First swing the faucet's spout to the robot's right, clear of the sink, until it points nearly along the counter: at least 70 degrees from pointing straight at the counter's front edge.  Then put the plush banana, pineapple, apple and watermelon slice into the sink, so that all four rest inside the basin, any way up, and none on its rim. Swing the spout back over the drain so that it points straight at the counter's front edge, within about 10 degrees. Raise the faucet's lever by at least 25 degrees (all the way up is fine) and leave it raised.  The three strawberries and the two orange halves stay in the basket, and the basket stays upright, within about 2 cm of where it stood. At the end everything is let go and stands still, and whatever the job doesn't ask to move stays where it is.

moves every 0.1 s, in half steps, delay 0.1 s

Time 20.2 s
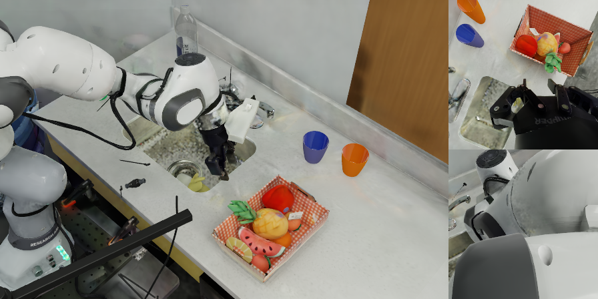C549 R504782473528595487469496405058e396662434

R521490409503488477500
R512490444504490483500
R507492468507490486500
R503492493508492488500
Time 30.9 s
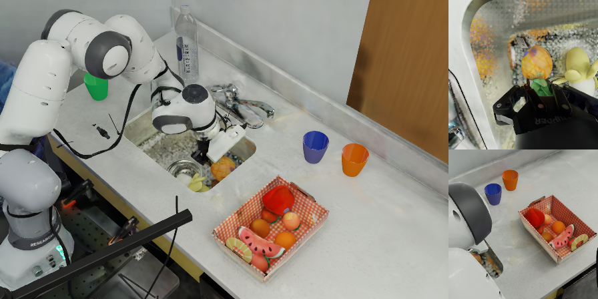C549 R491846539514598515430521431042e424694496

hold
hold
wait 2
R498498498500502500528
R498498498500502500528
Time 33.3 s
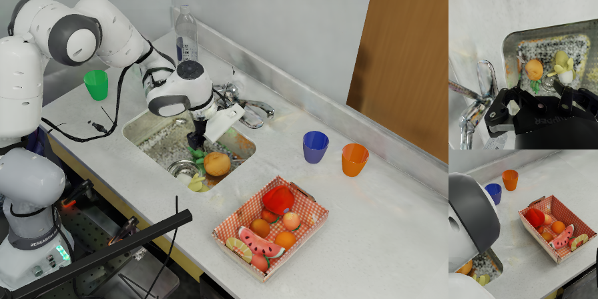C549 R490819537516598515430522432082e410678485

R458322466500548510500
R485342448501566512500
R509358430501576514500
R551396399501582512500
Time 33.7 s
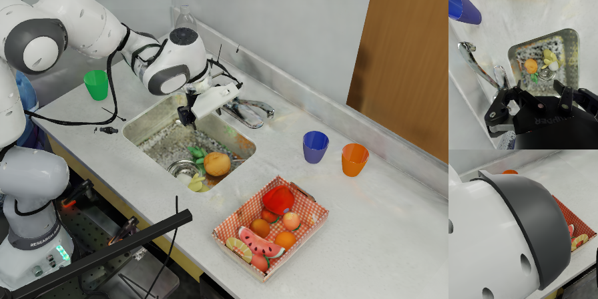C549 R487793532514598511415518450082e400666467

R584428379501584512500
R610458367498582511500
R625478362494580510500
R632488365493578508500
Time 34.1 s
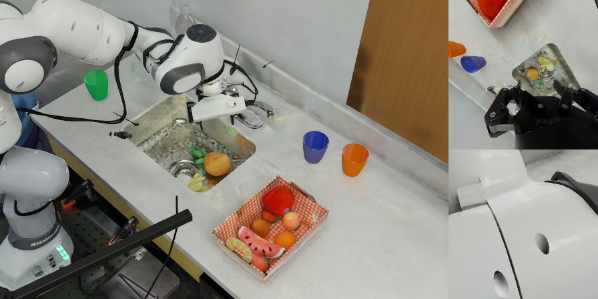C549 R497783514509599508401510488082e400663455

R637496370492576508500
R644502370490576508500
R648506371488576509500
R647508376488572509500
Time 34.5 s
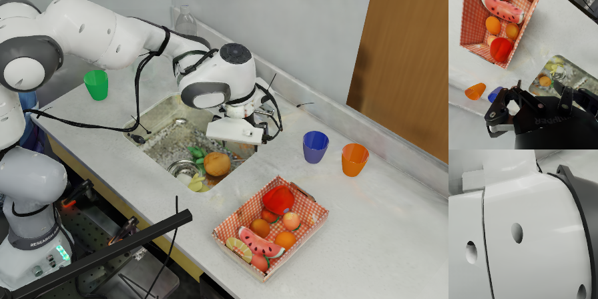C549 R511781495506600507402504521082e404665458

R642510381486568509500
R625510397485558507500
R610510414487550507500
R588508442489536505500
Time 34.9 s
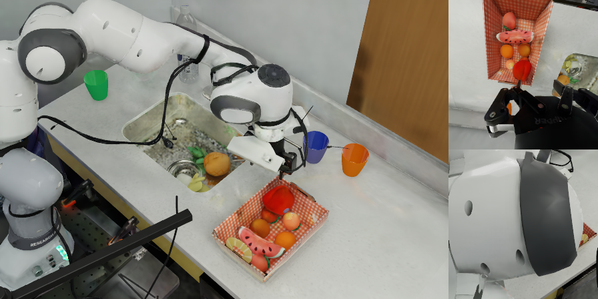C549 R529783475501600505417498556082e416672468

R567506461488526503500
R549502481490516502500
R534500495492510500500
R527498500494508499500
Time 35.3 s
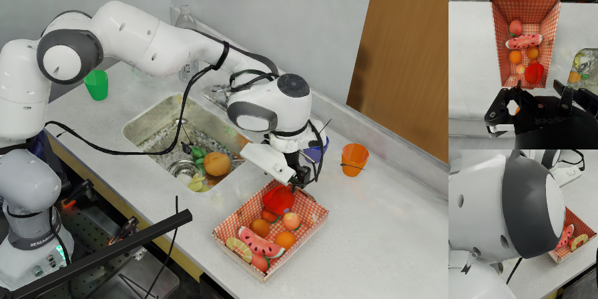C549 R536784468500600503424498565082e423677472

R523496501494506499500
R520496500494506499500
R518496500494504499500
R516498499494504499500
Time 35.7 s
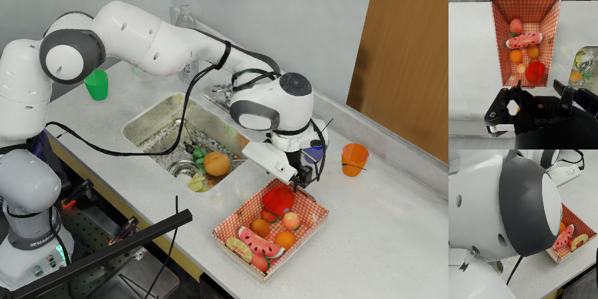C549 R537784468500600502425498566082e424678473

R511500495
R507502494
R503500493
R499498494
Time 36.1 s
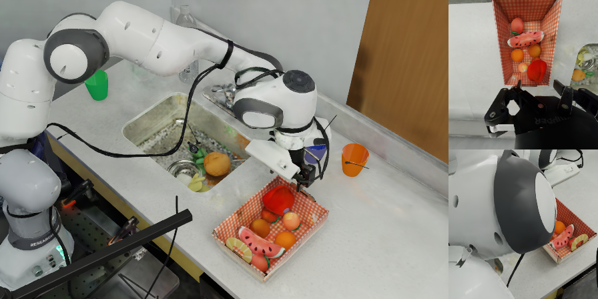C549 R539784469500600500426500568082e425679474

R497496497
R495496497
R496496499
R496496499
R496496499
R496496499
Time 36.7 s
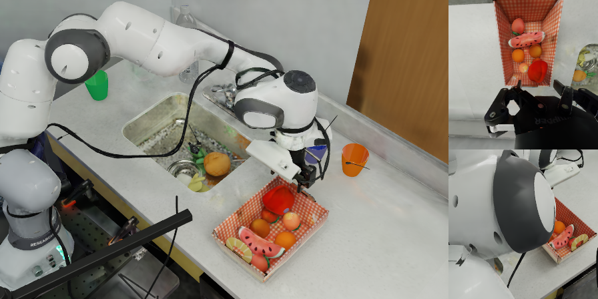C549 R539784468500600500426500568082e425680475

R496496501
R496498501
R497498503
R497498503
R494512501
R492526502
R489558498500502500500
R489588498
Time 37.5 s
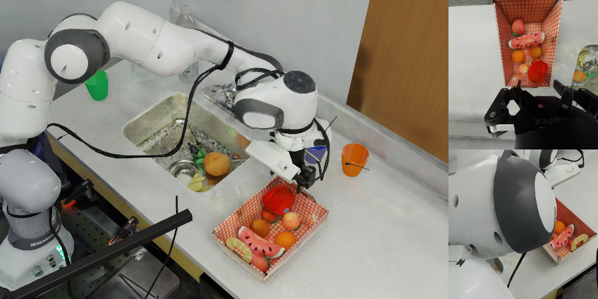C549 R539784467499600499426500568082e425680475

R500602500
R510608500
R520602496
R523592491503500495500
